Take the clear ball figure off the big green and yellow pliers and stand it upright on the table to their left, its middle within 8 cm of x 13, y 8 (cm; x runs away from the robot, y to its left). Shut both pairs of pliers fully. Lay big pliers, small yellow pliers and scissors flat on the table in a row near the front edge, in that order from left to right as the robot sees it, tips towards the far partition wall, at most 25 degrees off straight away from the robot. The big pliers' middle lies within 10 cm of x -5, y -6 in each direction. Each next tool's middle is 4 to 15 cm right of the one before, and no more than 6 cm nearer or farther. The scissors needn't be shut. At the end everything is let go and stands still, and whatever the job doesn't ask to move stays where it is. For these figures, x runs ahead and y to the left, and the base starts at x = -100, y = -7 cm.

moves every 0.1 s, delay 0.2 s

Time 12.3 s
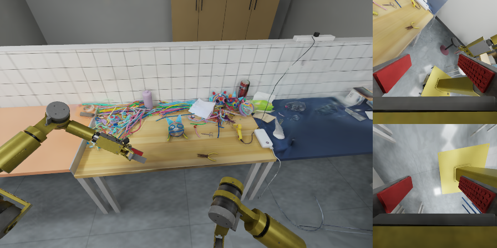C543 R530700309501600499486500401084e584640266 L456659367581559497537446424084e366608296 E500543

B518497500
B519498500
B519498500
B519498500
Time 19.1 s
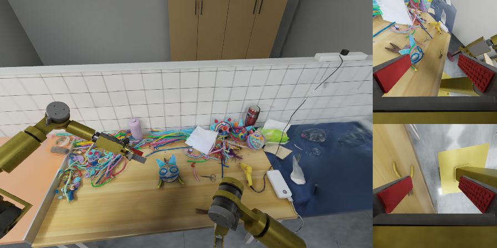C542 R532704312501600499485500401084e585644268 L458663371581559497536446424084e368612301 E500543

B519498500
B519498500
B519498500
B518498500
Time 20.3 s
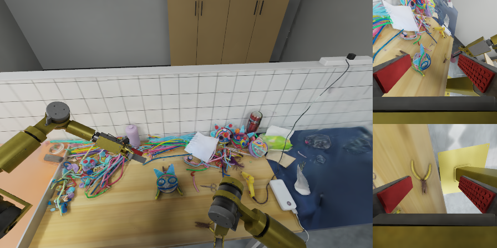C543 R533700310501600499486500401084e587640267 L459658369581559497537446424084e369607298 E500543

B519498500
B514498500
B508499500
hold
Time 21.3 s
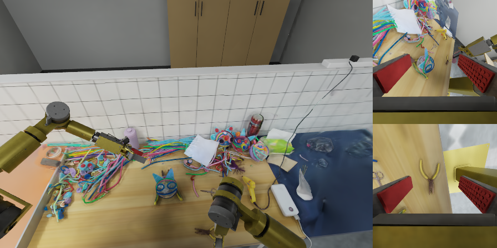C542 R530701307500600500486500401084e585640263 L456658365581559497537446424084e366607294 E500543

R514547508500498499500e516503497
R509521502e507501499
R503504500
hold
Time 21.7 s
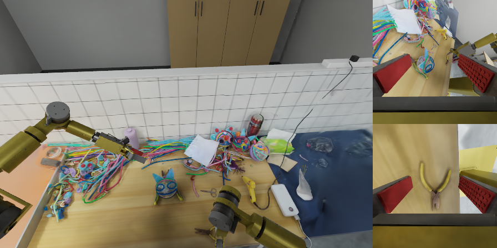C542 R533718310501600500489500401084e590641262 L456658365581559497537446424084e366607294 E500543

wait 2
R500501500500500500492
R501502500500500500492
R501502500500500500493
R501502500
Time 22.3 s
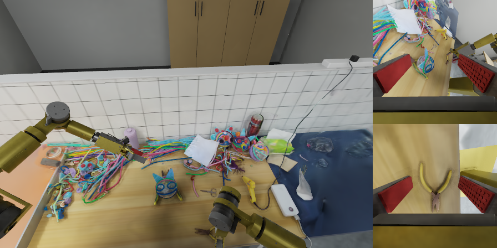C542 R533719310501600500489500401081e590641262 L456658365581559497537446424084e366607294 E500543

R501502500
R501502500
R501502500
R501502500
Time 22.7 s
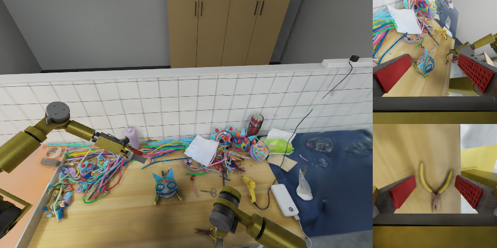C542 R534719311501600500489500401074e590641262 L456658365581559497537446424084e366607294 E500543

hold
R500500500
R500498500499500501496
hold
R500499500500500500486
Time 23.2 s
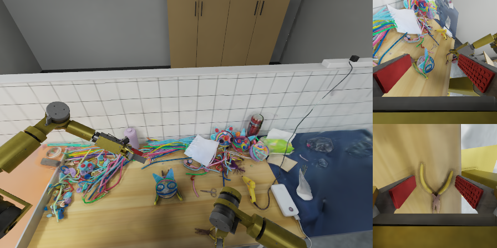C542 R534720310500600500489500401074e590641262 L456658365581559497537446424084e366607294 E500543

R500499500500500500489
R500499500500500500484
R500499500500500500492
R500499500500500500460
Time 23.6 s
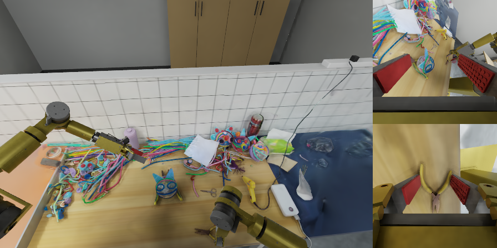C542 R534719310500600499489499401058e591641262 L456658365581559497537446424084e366607294 E500543

R500500500500500500460
R500500500
R500500500500500500517
R501493500500500500535
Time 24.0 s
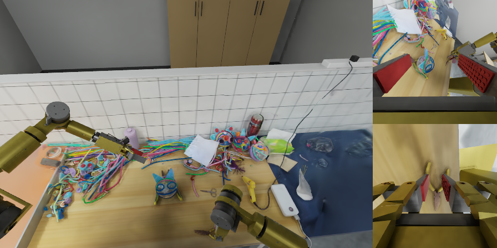C542 R533718311499600500489500401016e590641262 L456658365581559497537446424084e366607294 E500543

R501497496499500500528
R500498499499500500509
hold
hold
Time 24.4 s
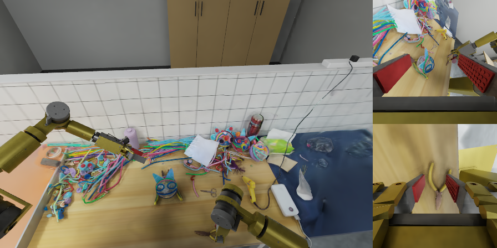C542 R534717310500600499489499401042e590641262 L456658365581559497537446424084e366607294 E500543

hold
hold
R500500499500500500516
R500500498500501500516
R500500498500501500513
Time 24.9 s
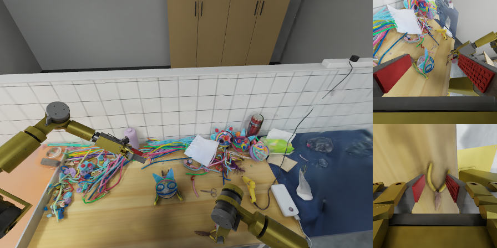C542 R534717310500600499489499401044e590641262 L456658365581559497537446424084e366607294 E500543

R500500498
R499500497500501499500
R499500497
R499499498500501500500
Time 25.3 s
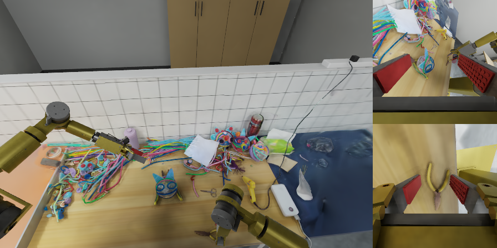C542 R534717310500600499488499401057e590641262 L456658365581559497537446424084e366607294 E500543

R500500498
hold
R500501499
R500502499
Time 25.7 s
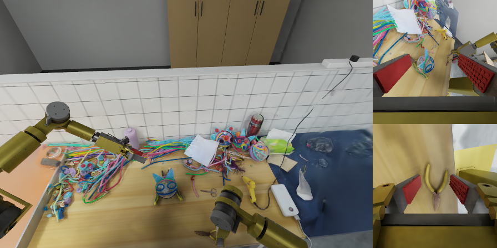C542 R534717309501600499487499401057e590641261 L456658365581559497537446424084e366607294 E500543

R500502500
hold
R500501500
R500502500
R500503500
R500502500
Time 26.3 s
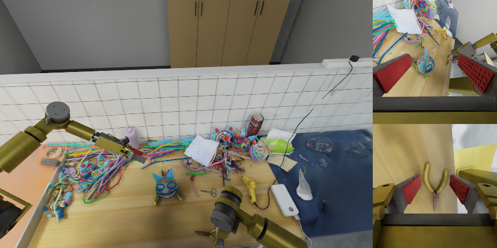C542 R534717309501600499487499401057e590641261 L456658365581559497537446424084e366607294 E500543

R500502499
R500503500
R500503500
hold
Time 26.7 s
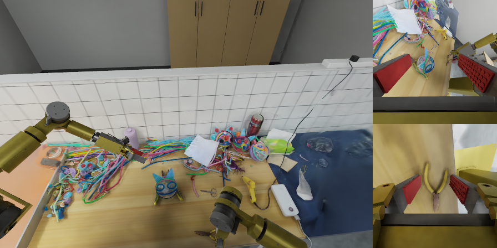C542 R534718309501600499487499401057e590641261 L456658365581559497537446424084e366607294 E500543

R500501500
R500502500
R500502500
R501503500
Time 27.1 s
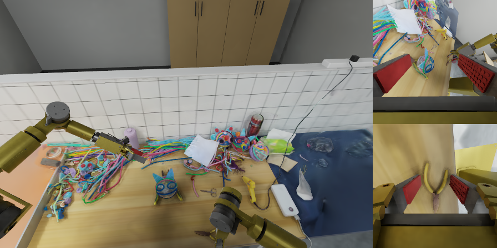C542 R534719309501600499487499401057e590641261 L456658365581559497537446424084e366607294 E500543

R500503500
hold
R500502500
R500503500
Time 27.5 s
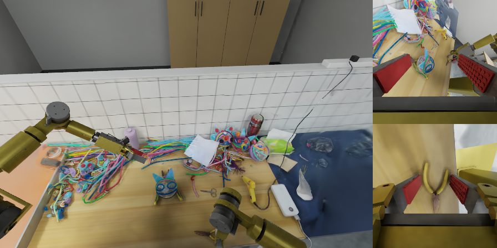C542 R534720308500600499487499401057e590641261 L456658365581559497537446424084e366607294 E500543

R500502500
R500502499
R500502499
R500502500
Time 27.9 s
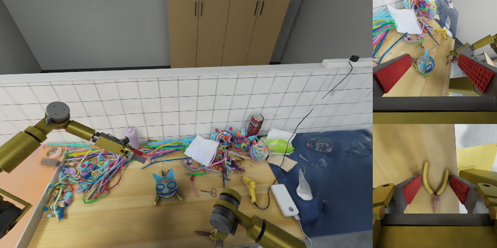C542 R533720308500600499487499401057e590641261 L456658365581559497537446424084e366607294 E500543

R500503500
R500500500
hold
hold
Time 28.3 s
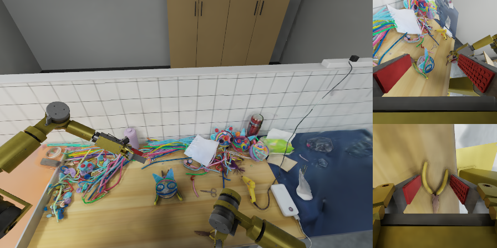C542 R533721308500600499487499401058e590641261 L456658365581559497537446424084e366607294 E500543

R500499499
R500498499
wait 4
R500499499
R500498499
R500499500500500500493
R500500500500500500493
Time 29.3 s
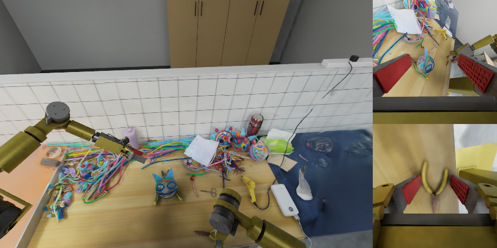C542 R533720308500600499487499401058e590641261 L456658365581559497537446424084e366607294 E500543

R500500500500500500487
R500500500500500500487
R500499500500500500487
R500500500500500500487
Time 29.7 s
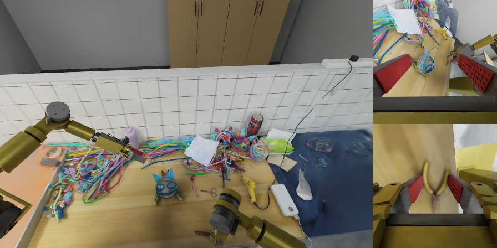C542 R533720308500600499487499401049e590641261 L456658365581559497537446424084e366607294 E500543

R500500500500500500493
R500500500500500500493
R500492500500500500493
R500484500
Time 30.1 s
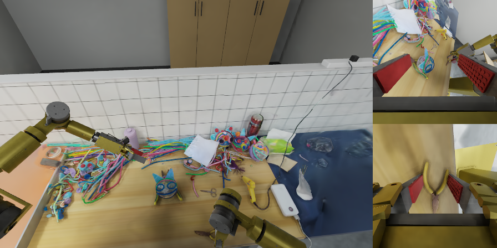C542 R533720308500600499487499401048e590641261 L456658365581559497537446424084e366607294 E500543

R491479505
R482478509
R486486507
R495496502
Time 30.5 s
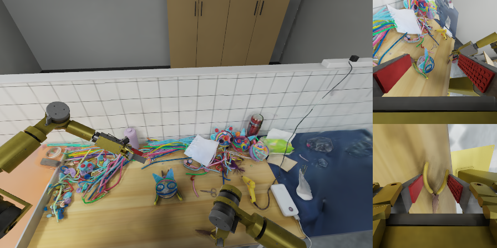C542 R533714309501600498487498401048e588641262 L456658365581559497537446424084e366607294 E500543

hold
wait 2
R500500501500501500490e500500500
R498500501500504500490e499499501
R496501502500508500490e498499502
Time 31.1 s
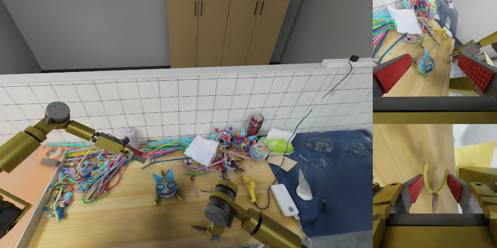C542 R529711311500600499487499401048e585639264 L456658365581559497537446424084e366607294 E500543

R495502503500511500490e497498504
R493502504500513500490e496497505
R491502504500516500490e495497506
R490502505500518500490e494496507
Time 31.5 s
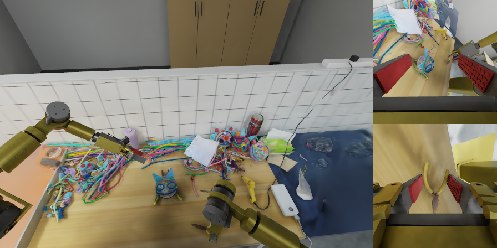C542 R529712311501600498473499404048e584639265 L456658365581559497537446424084e366607294 E500543

R489503505500520500490e494496507
R489503506500522500490e493495508
R489503506500523500490e493495508
R489502506500523500490e493494508
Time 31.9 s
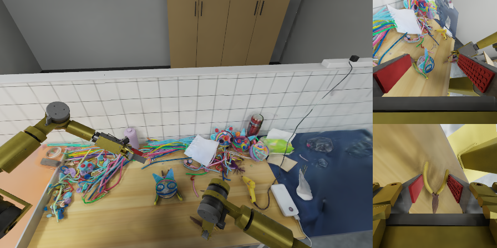C542 R524714313501600498446499416048e582637268 L456658365581559497537446424084e366607294 E500543

R488502506501523500490e492494508
R489503506501523499490e492494508
R490503506500523499490e492493509
R490502506500522500490e493493508
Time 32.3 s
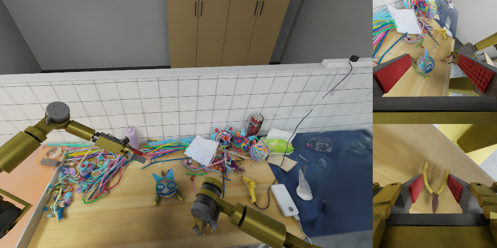C542 R519715315501600499420500441048e579635271 L456658365581559497537446424084e366607294 E500543

R491501506500521500490e494494507
R492501505500520500490e494495506
R493501505500517500490e495495505
R494501504500514500490e496496504
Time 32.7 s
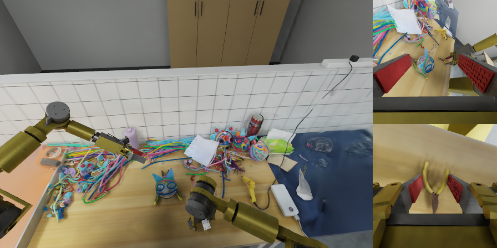C542 R516716317501600499404501471048e576633274 L456658365581559497537446424084e366607294 E500543

R495501503501512500490e497497503
R496501502501509500490e498498502
R498500501500505500490e498498502
Re499499501
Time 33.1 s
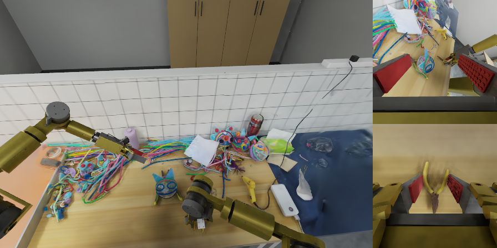C542 R513717319501600500400501491048e574631276 L456658365581559497537446424084e366607294 E500543

hold
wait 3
R500505501
R500510501
R501508500
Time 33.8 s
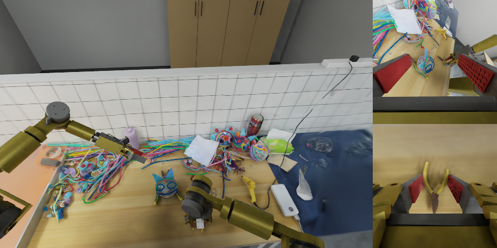C542 R513717319501600500400501494048e574631276 L456658365581559497537446424084e366607294 E500543

R500504500
R500502500500500500517
R500501500500500500517
R500500500500500500515
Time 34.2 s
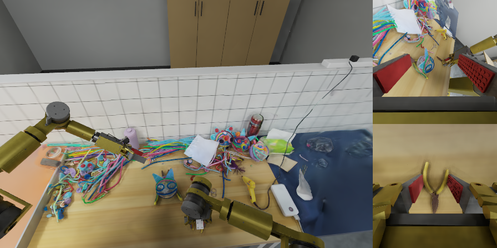C542 R513720319501600500400501494049e574631276 L456658365581559497537446424084e366607294 E500543

R500500500500500500505
hold
hold
hold
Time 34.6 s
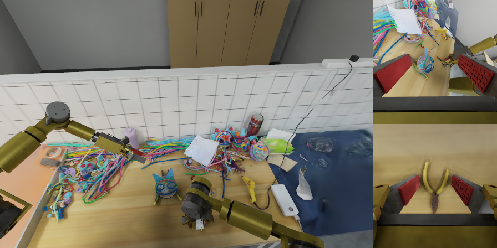C542 R513720319501600500400501494063e574630276 L456658365581559497537446424084e366607294 E500543

R503489505
R506478510
R509477518
R512480522
R508489514
R502497505
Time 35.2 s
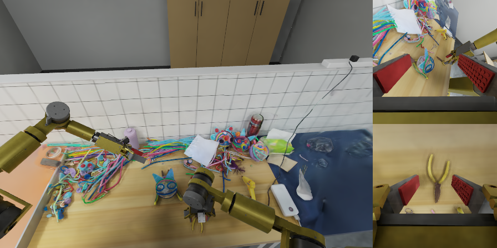C542 R515712324500600500400500494063e575629279 L456658365581559497537446424084e366607294 E500543

hold
hold
R501501500500498500500e500499501
R501501501499496500500e501498502
R502502504499493500500e500497504
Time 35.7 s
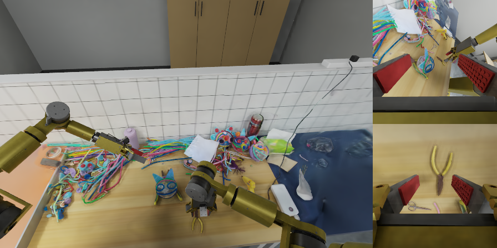C542 R516710327500600500400500493063e576628281 L456658365581559497537446424084e366607294 E500543

R502503506500490500500e501496505
R503505508500488500500e502495507
R504505510500485499500e502494509
R506505511500483499500e503493510
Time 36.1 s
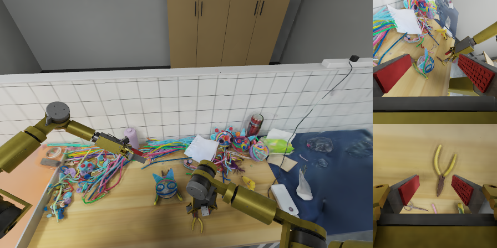C542 R517711328500600499402500481063e576627283 L456658365581559497537446424084e366607294 E500543

R507506512500481500500e504493510
R508506514499480500500e504492511
R509506515499480500500e503491512
R509505516500479500500e504491512
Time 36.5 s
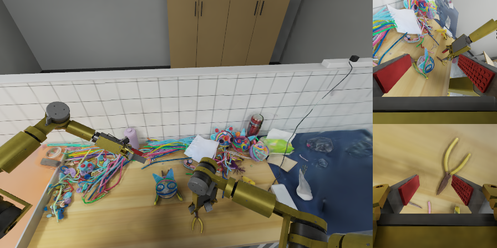C542 R519714333501600498411500455063e577624287 L456658365581559497537446424084e366607294 E500543

R511505517500479500500e504490512
R512505518500479500500e504489512
R512504518500479500500e504489512
R513503518500480500500e503489511
